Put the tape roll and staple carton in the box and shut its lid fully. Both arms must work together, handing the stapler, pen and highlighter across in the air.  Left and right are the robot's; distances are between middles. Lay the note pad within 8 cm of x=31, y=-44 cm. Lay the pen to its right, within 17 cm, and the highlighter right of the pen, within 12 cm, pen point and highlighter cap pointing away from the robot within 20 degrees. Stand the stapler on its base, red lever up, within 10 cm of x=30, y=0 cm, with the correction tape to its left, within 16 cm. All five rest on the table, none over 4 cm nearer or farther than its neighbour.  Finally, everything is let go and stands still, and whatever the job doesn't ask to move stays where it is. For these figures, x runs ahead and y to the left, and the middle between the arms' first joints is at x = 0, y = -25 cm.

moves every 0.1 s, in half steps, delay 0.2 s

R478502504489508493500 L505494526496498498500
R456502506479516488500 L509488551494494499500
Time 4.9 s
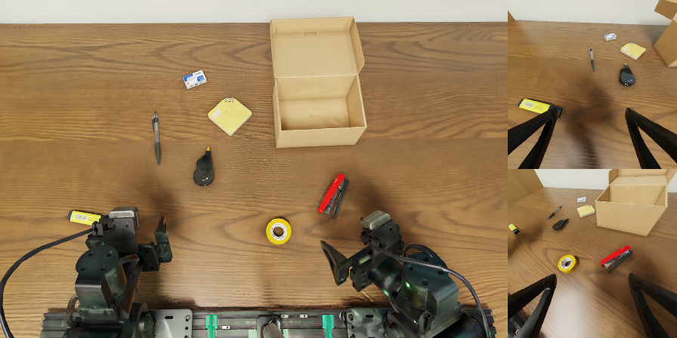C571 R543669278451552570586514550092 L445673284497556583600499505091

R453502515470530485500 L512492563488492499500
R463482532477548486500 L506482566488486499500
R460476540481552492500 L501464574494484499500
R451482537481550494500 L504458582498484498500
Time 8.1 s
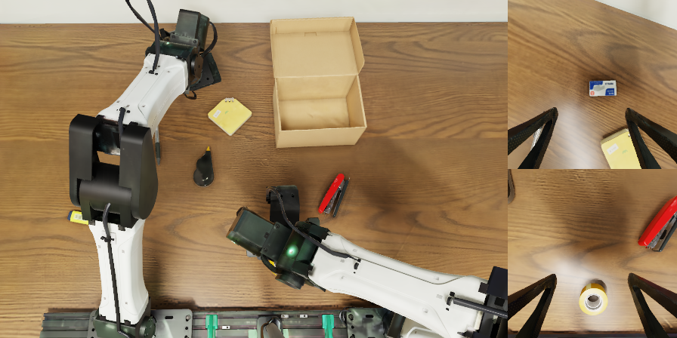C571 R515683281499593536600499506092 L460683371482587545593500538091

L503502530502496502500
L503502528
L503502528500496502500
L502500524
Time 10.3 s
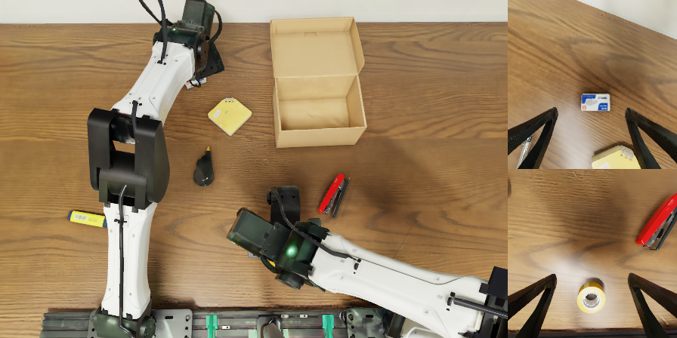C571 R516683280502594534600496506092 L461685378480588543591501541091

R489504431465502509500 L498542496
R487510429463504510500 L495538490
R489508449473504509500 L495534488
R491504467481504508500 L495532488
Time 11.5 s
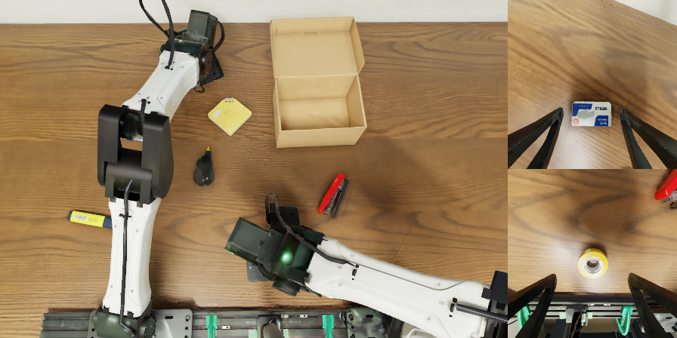C571 R515684266501599510600499508092 L462694380480587545591500542076

L498502498498500500492
hold
hold
hold
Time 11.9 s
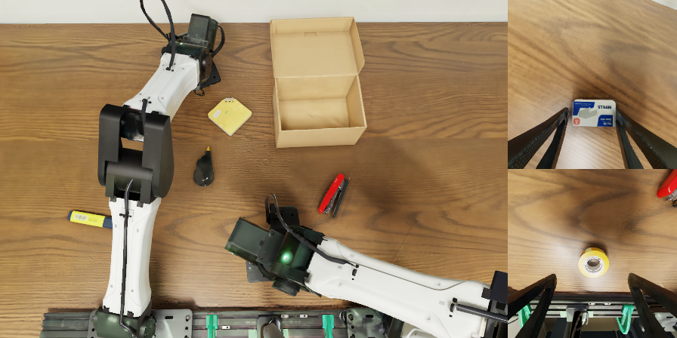C571 R515684266500600510600499507092 L462696379479588543591501542061

R504502500 L498496500500500500460
R504502500 L498496502502500500460
R504502500 L500496502502500500460
R504502500 L500496502502500500460
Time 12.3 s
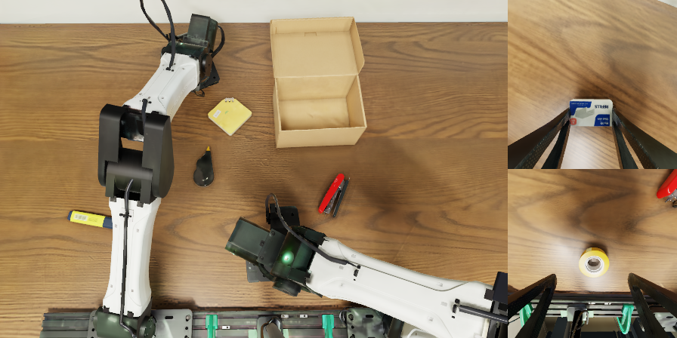C571 R515684266500600510600500507092 L461696379479588543591501542052

L500496502502500500460
L501474506
L501456508506500499490
L501442514508500499490
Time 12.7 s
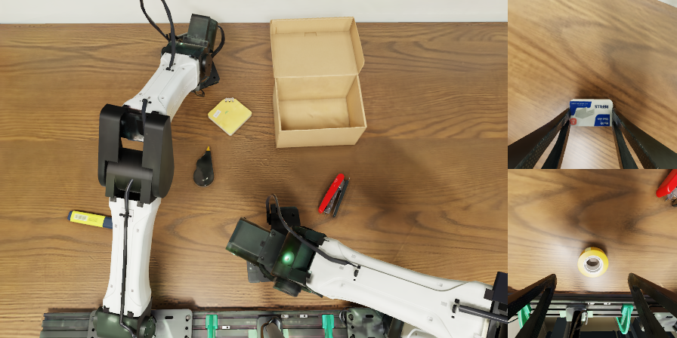C571 R516684266500600510600499507092 L461696379479588543591501542052

L504432518512500497490
L504422522514500497490
L504422522514500497490
L504420524516500496490
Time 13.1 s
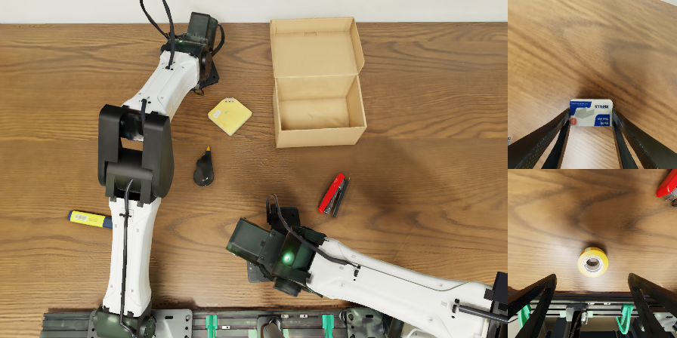C571 R516684266500600510600499507092 L461695378479589541591502542052

L504420524516500496490
L502428518514500497490
L501428512510500499490
L501428506506500499490
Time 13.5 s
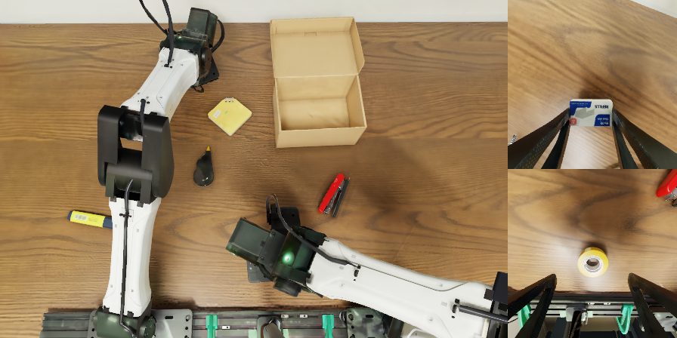C571 R516684266500600510600499507092 L461692379479588542591502542052

L501426506506500499490
L501432512510500499490
L501442512510500497490
L501444512512500497490
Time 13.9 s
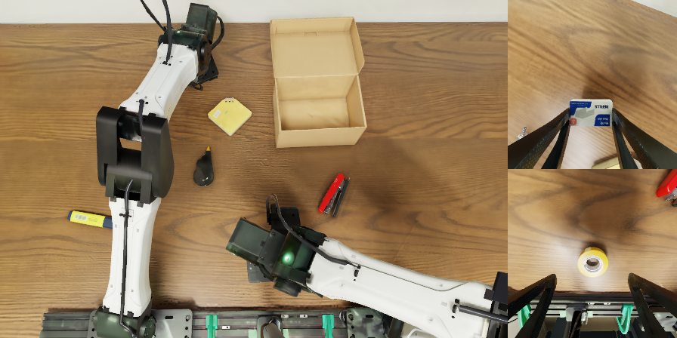C571 R516684266500600510600499507092 L461690378478590539591504542052

L501444514512500497490
L503444514512500497490
L503444514512500497490
L503446514512500497490
L503454512510500499490
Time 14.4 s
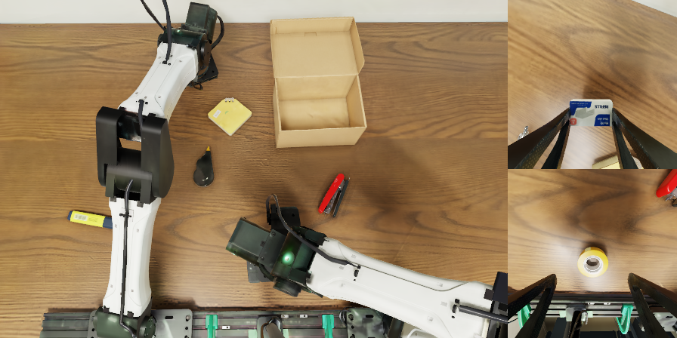C571 R516684266500600510600499507092 L461689378478590539591504542052

L503472506
L500496500
L498510496
L498512496
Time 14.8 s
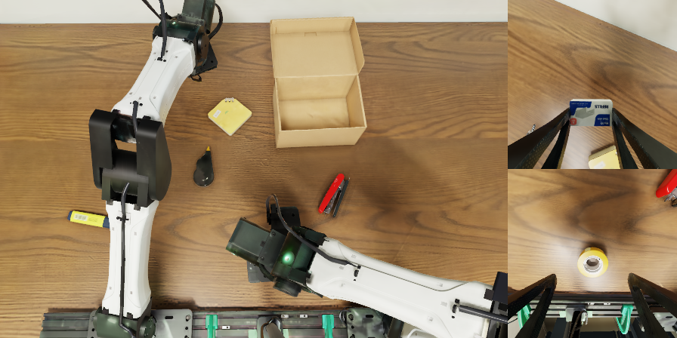C571 R516684266500600510600499507092 L462682380479587544591500542052

L498512496
L500512498
L500510498
L498510498
L498510498
L500510500
L500510500
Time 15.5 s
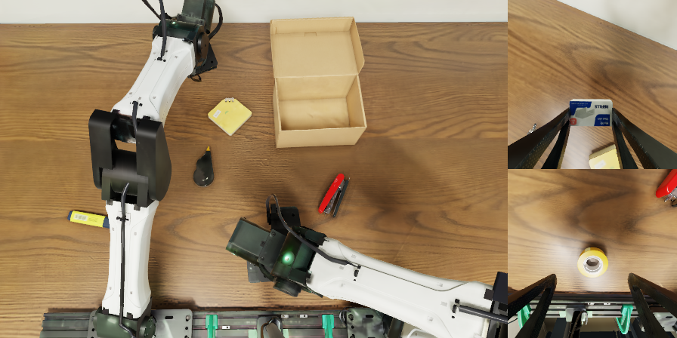C571 R516684266500600510600499507092 L461682380479587544591501542052

L500508500
L500508500
L500510500
L500508500
L500508500
L500508500
L500508500
L500508500
L500506500
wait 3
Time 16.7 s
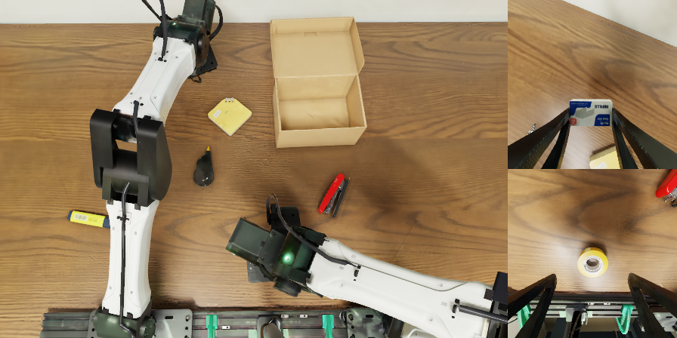C571 R516684266500600510600499507092 L461683380479588543591501542052

R505524491 L512478483500508496490
R511548485 L525458467499516494490
R511558487 L538442452499524494490
R507554489 L552412453505530489490
R501542494 L562396458509534487490
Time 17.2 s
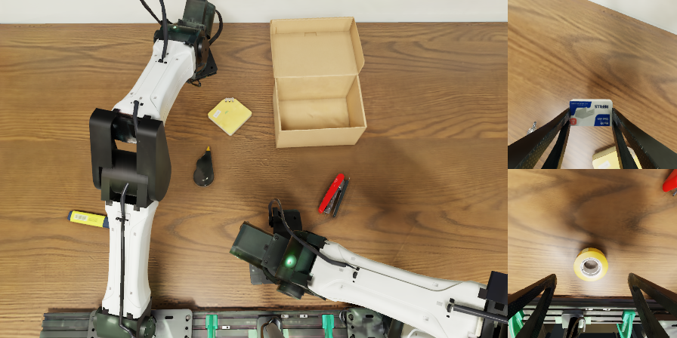C571 R517688265499599510600500508092 L461685376479589540591503540052

R502536496497502494500 L564404456507536487490
R500524498 L561420450505536487490
R498520498 L561432446501536488490
R498514498498502498484 L565438443501536488490
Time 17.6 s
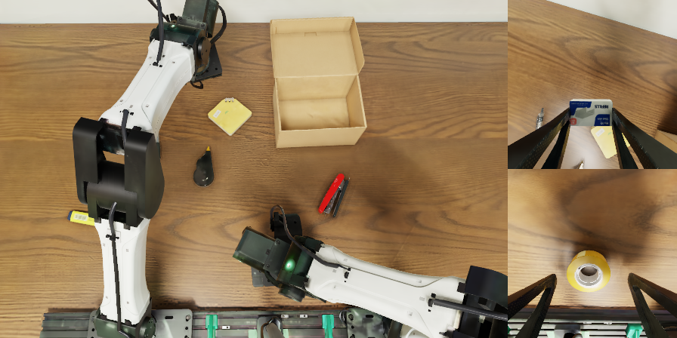C571 R517693264499599510600500508092 L468674370488589544596499528052

R500514498498502498484 L567438441503536488490
R500512496498502498478 L568444435501536488490
R500512496498502498485 L568446435503536488490
R500510496498502498460 L568452433503536488490
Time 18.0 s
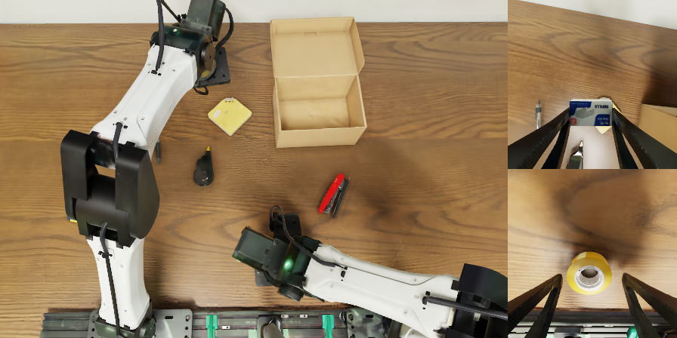C571 R517694264499599510600500508073 L476668363498589545599496514052

R500506498500502498460 L569456429503536488490
R500504498500500498460 L569462429503536486490
R500504498498500498460 L569464427503534486490
R500504498498500498460 L549470447501526488490
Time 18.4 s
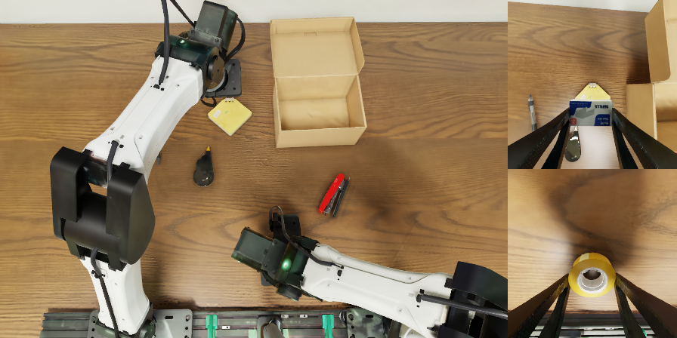C571 R517695264500599510600499507055 L484664355507590544600492499052

L533472465501518490490
L518476478501512492490
L512478479503510494490
R494480501500500502490 L510478481503508494490
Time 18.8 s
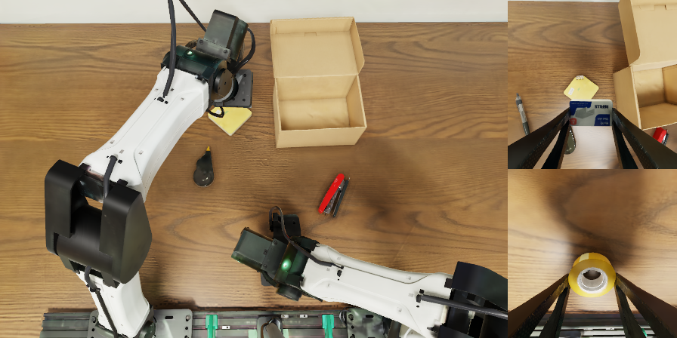C571 R517695264500599510600499507055 L490663349514589543599489490052

R488464503500500504490 L510476481503508494490
R482450506503500508490 L511476487503506494490
R469440511505500514490 L509484491502504496490
R463438514506500518490 L505498493
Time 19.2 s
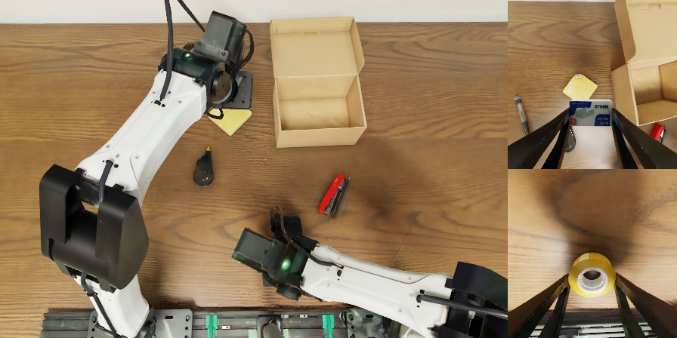C571 R519694264503600509600497507055 L491661348516589543598488488052

R469452511505500514490 L502506496
R480458506503500510490 L500506498
R488460503501500506490
R488458503501498506490
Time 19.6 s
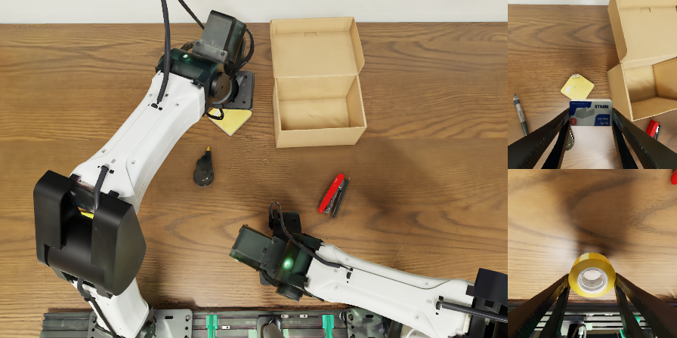C571 R517690265500599510600499506055 L492660347519588543598486486052

R486458503503498506490
R488458503503498506490
R488460503503498506490
R484464506503500508490
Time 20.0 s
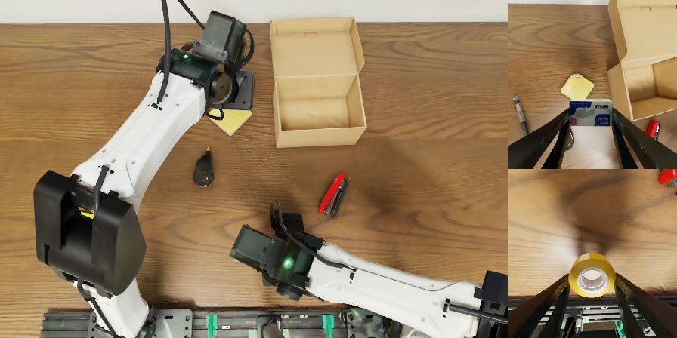C571 R518687264503600509600496506055 L492660347519588543598486486052

R481468508503500510490
R481472508503500510490
R483472508503500510490
R483472508503500510490
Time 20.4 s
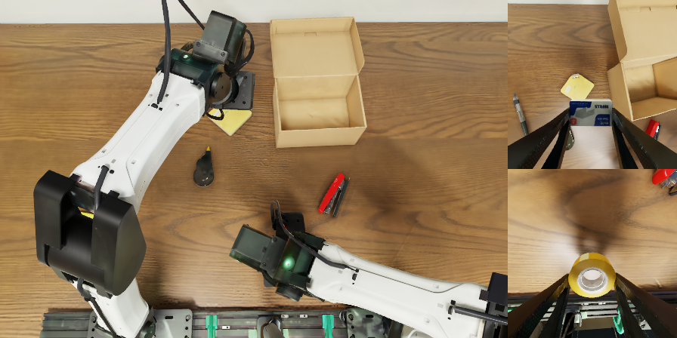C571 R519686263504600508600495507055 L492660347519588543598486486052

R483472508503500510490
R484478506503498508490
R492488503
R498496500
hold
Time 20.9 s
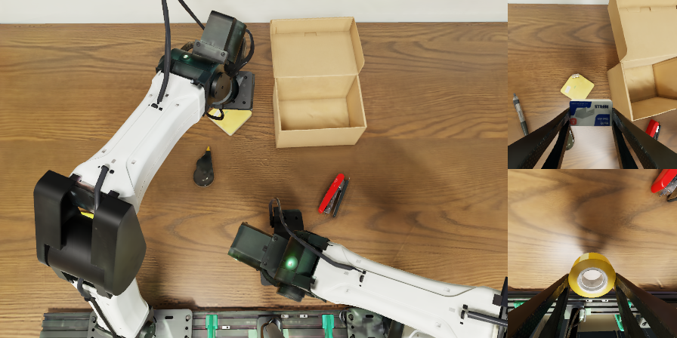C571 R517683264501599510600498506055 L492660347519588543598486486052

hold
R502486524502500500490
R507472548506500499490
R511464567508500499490
R515466573510498495490
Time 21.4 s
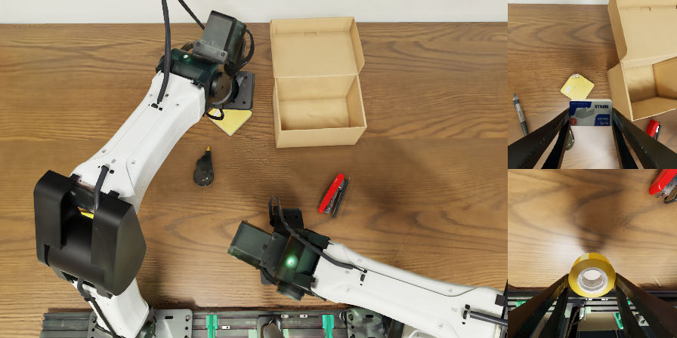C571 R517681266501599510600498506055 L492660347519588543598486486052

R519468576511498493490
R521472576511496491490
R526478578511496489490
R526482578509496487490
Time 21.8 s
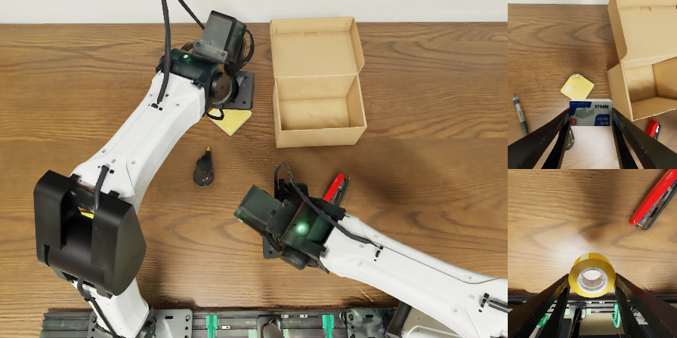C571 R518674277500599514600500503055 L492660347519588543598486486052

R526484578509496487490
R526484578509496487490
R526486578509496485490
R526488580509498485490
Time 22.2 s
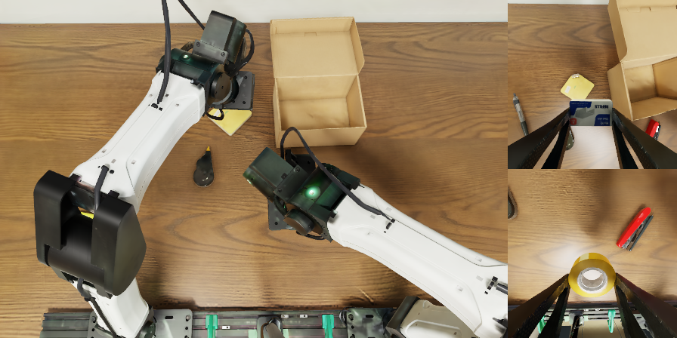C571 R521668289501598519600498502055 L492660347519588543598486486052

R526490580509498485490
R528492580509498485490
R528492582507498485490
R528494582507498485490
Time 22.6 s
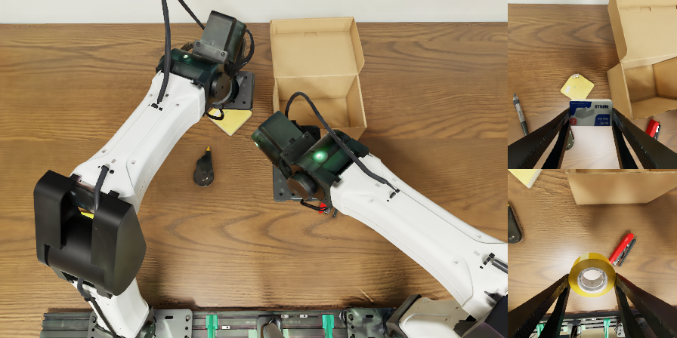C571 R523664302504597524600496501055 L492660347519588543598486486052

R526498582507498487490
R526500580507498487490
R526502582505498485490
R526504582505500485490
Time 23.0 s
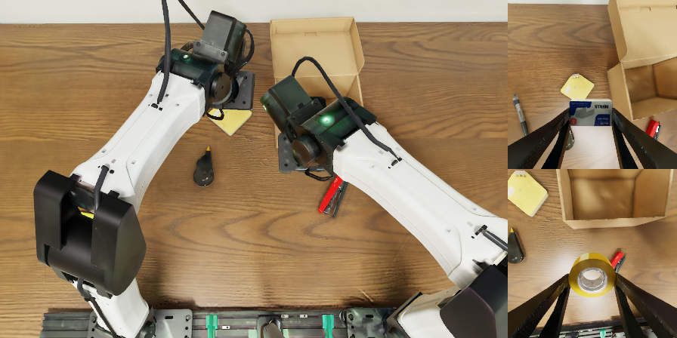C571 R526660314507596528600493500055 L492660347519588543598486486052

R528506582505500485490
R530510581505500485490
R530512581505500487490
R530514581505500487490
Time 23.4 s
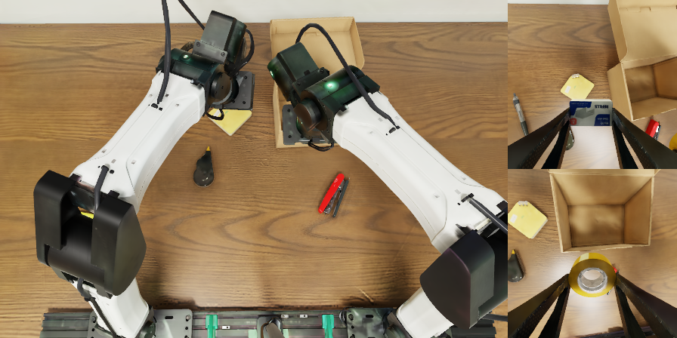C571 R529658328509594532600491499055 L492660347519588543598486486052

R530518581505500485490
R528520584505500485490
R530530581505502485490
R532536579505502487490
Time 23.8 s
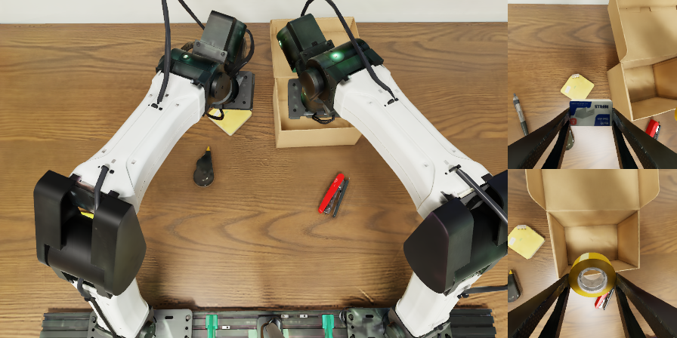C571 R532657341512592536599488498055 L492660347519588543598486486052

R534554565505502487490
R535570551505502489490
R533580527499500490490
R535594505493500489490
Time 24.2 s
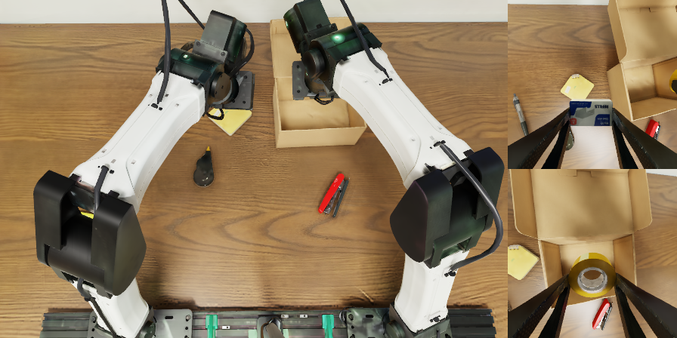C571 R535659353514590541599487496055 L492659347519588543598486486052

R534600497489500489490
R533600493489500489490
R533598493489502491490
R533600493489502491490
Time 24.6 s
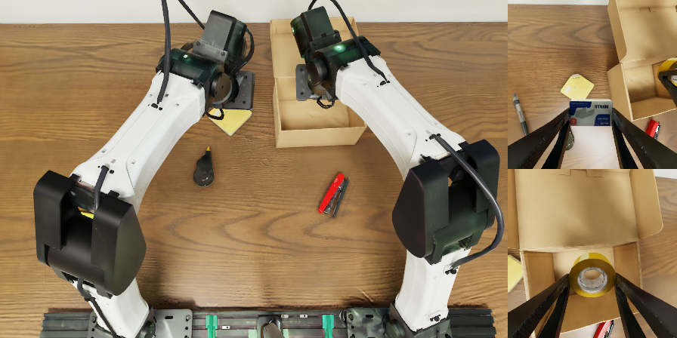C571 R538667356514589544599486496055 L492659347519588543598486486052

R531600491489502491490
R531602489489500491490
R529592487489500491490
R527580487489500493490
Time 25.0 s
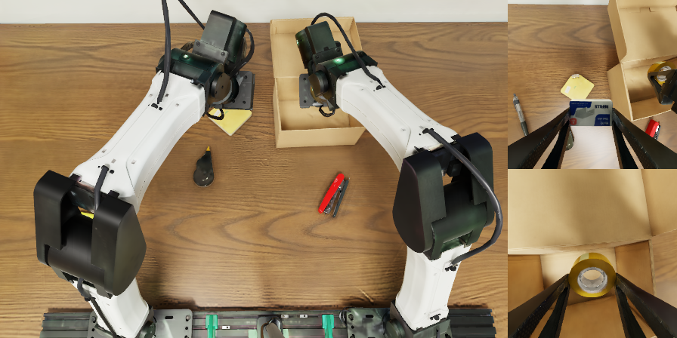C571 R541676357515589544599485495055 L492660347519588543598486486052

R521562488489500493490
R517552486491500495490
R515548487491500495514
R515546487491502495512
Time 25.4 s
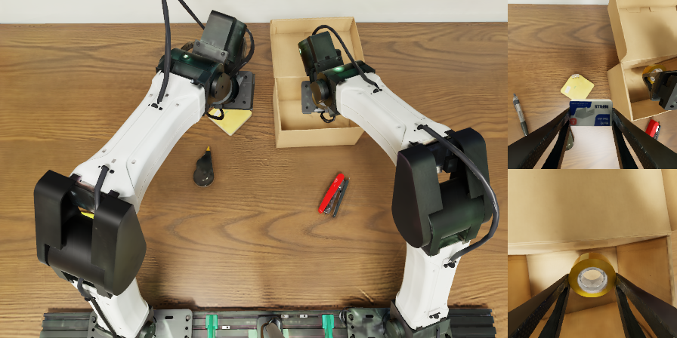C571 R542681357516589543599484496055 L492660347519588543598486486052

R515542488491502495510
R513542489491502495500
R513538489491502495500
R509528491494500497500
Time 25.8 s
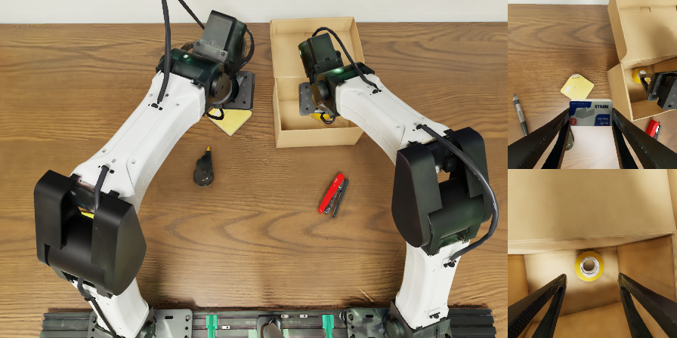C571 R543683357516589543599484496065 L492660347519588543598486486052

R500482502502500498500
R491442509508500501500
R481414516510500503500
R478408522515500505500
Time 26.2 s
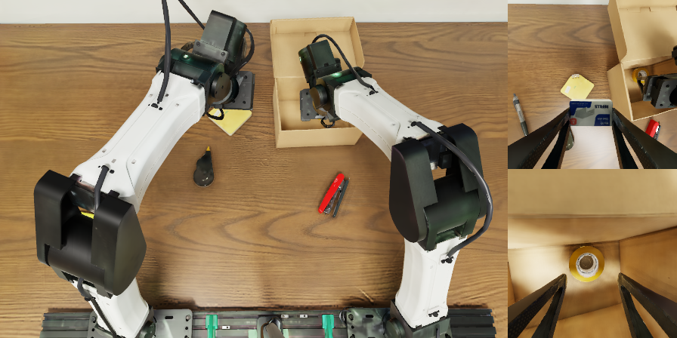C571 R544687355518590539598482496065 L492660347519588543598486486052

R472392525517500504500
R471390513515502505500
R469396515517502504500
R467398513517502506500
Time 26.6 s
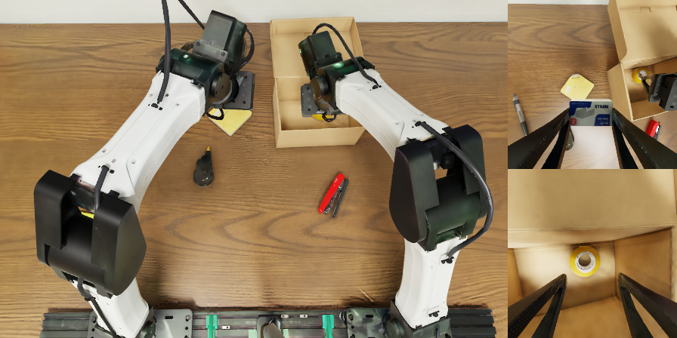C571 R544682355519591537598481497065 L492660347519588543598486486052

R471404509513502505500
R473406511513502505500
R475416512515502507500
R476430506513502505500
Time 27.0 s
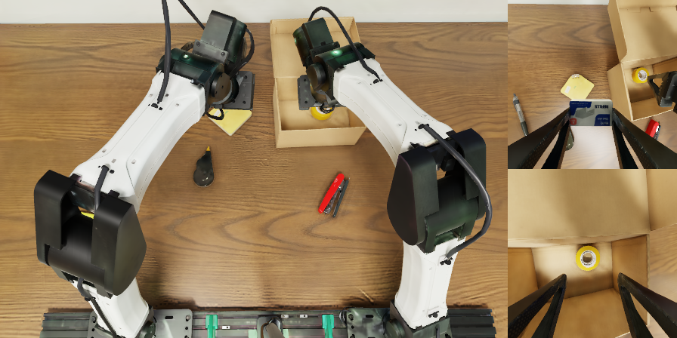C571 R541674355519591537598480497065 L492660347519588543598486486052

R480436500508502503500
R478434500508502503500
R478436504510502503500
R480444502508502503500
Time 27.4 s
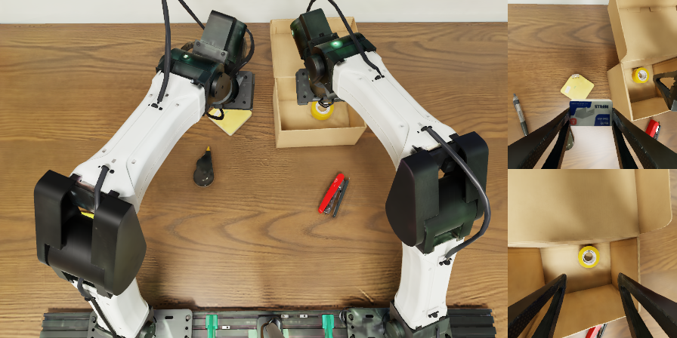C571 R540669355520591537598480497065 L492660347519588543598486486052

R480448500506502503500
R482456502508502503500
R482464506508502503500
R486470503508502503500
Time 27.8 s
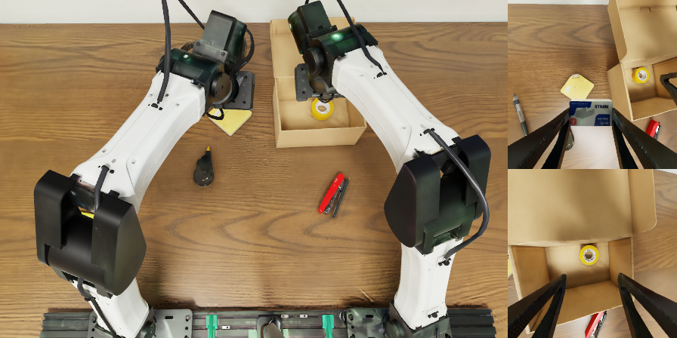C571 R539665354520591537598480497065 L492660347519588543598486486052

R486470503508502503500
R486470503506500503500
R486470503506500503500
R488472503506500503500
R492480501
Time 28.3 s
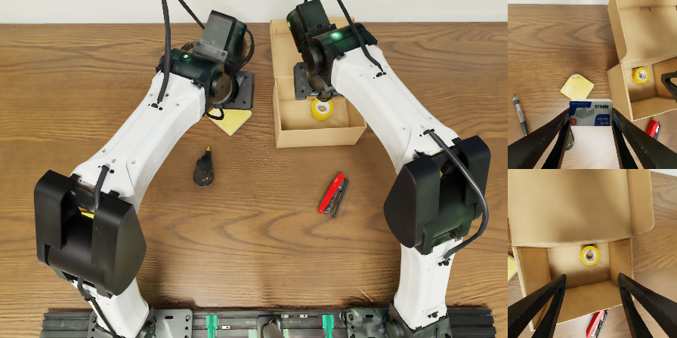C571 R538664355519591537598480497065 L492660347519588543598486486052

R498486498
R500486500
R500486500
R500486500
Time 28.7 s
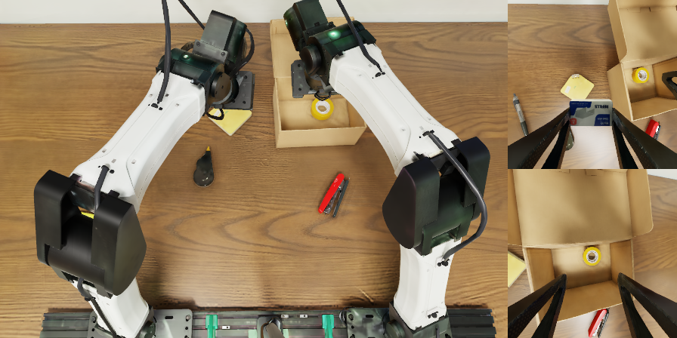C571 R537663355519590538598481496065 L492660347519588543598486486052

R500488500
R500490500
R500494500
hold
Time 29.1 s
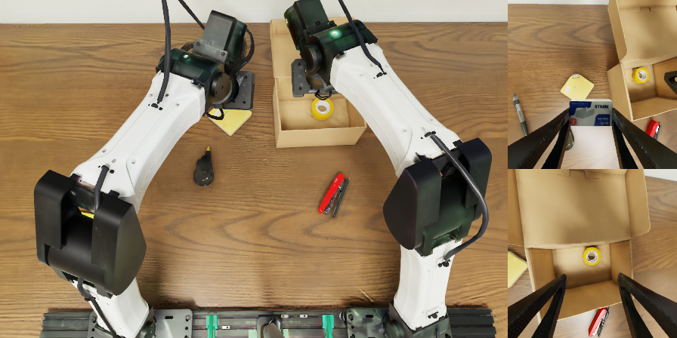C571 R537662355519590539598482496065 L492660347519588543598486486052

hold
hold
R512498503504504516500 L524492504
R525496506505510530500 L549486509500496500490
R532498503506512544512 L570482513502494500490
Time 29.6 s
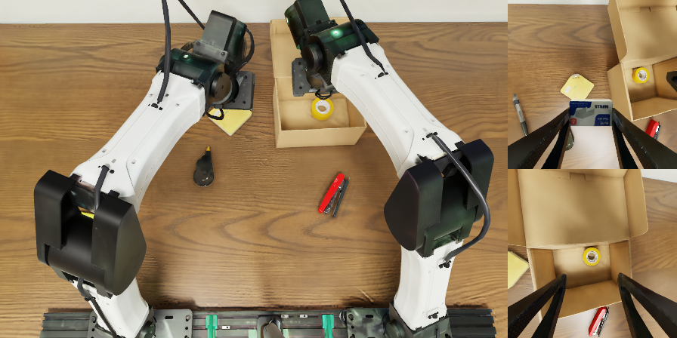C571 R537661355518590540598482496065 L492660347519588543598486486052

R542508502501514550512 L572484515502490500490
R536520499497510553519 L566488518502488500490
R526526497497506557513 L564492520502486502490
R522526498498504559508 L564498518502486502490
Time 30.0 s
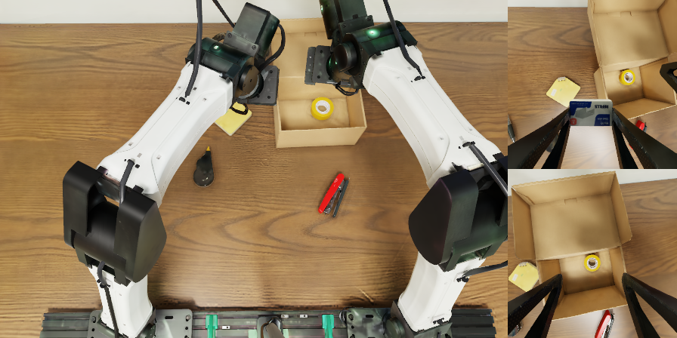C571 R543656358504588547599502488080 L505657348520589542598485486052

R520524498498502559500 L566502518502486502490
R520524502498502560500 L564508518502486502490
R518524504498500560500 L562514520502484502490
R517526504496498561500 L558524520502484502490
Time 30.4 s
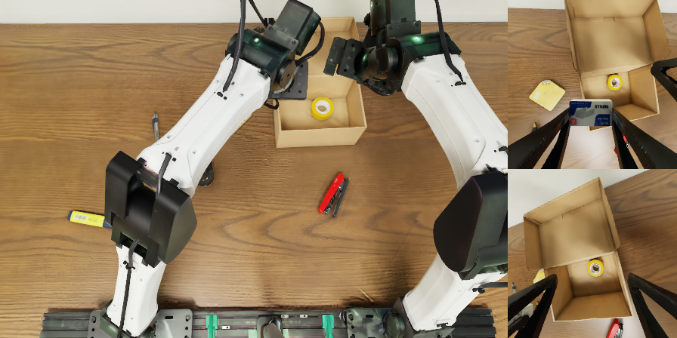C571 R551656361485584552594528482090 L518656350518589542598485489052

R517524506498496562500 L554534521504484502490
R515528511498494562500 L540550520502486502490
R515538511494492565500 L526562520502488502490
R515550513492490565500 L512564519502490502490
